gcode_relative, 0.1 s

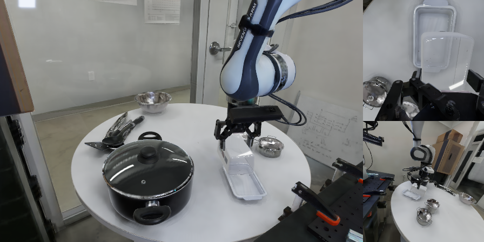R 441 44 104, -2 -2 -100, 45 89 -3, 78. Camera 33 541 504, 74 -51 -44, -56 -83 2

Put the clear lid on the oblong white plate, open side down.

G91 G1 X-6.8 Y0.2 Z-1.1 A-0.2 B-0.2 C-0.1 S38.7
